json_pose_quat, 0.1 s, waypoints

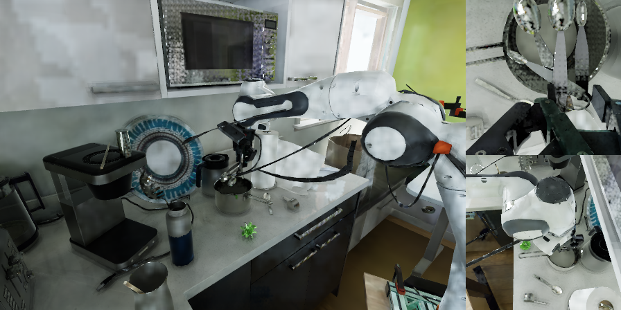R 681 -289 210, 16 -10 -98, 85 -49 19, 43. Camera 331 525 586, 41 -84 -36, -90 -43 -1
{"arm": {"position": [0.681, -0.289, 0.210], "rotation": [0.082, 0.863, 0.496, 0.047], "gripper": 0.043}}

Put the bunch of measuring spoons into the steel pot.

{"arm": {"position": [0.695, -0.300, 0.200], "rotation": [0.109, 0.876, 0.469, 0.045], "gripper": 0.004}}
